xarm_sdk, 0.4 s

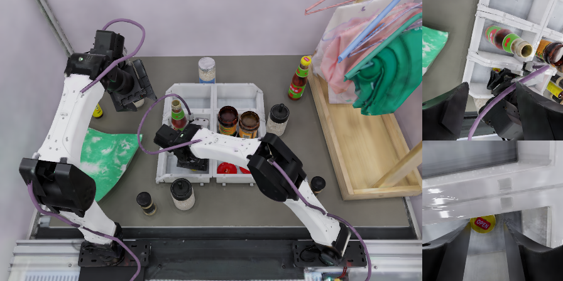R 281 80 25, 43 -10 -90, -18 -98 2, 43. L 367 214 255, 46 -18 -87, 27 -91 32, 60. Camera -166 7 969, 49 2 -87, 0 -100 -2
right.set_servo_cartesian([281.3, 80.4, 25.4, 178.8, -26.1, -9.7])
right.set_gripper_position(424)
left.set_servo_cartesian([366.9, 214.1, 255.5, 159.6, -21.7, 24.3])
left.set_gripper_position(589)

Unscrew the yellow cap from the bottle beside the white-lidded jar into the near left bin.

right.set_servo_cartesian([282.4, 72.6, 104.8, 178.7, -27.6, -9.1])
right.set_gripper_position(427)
left.set_servo_cartesian([366.8, 214.1, 255.3, 159.6, -21.6, 24.3])
left.set_gripper_position(585)
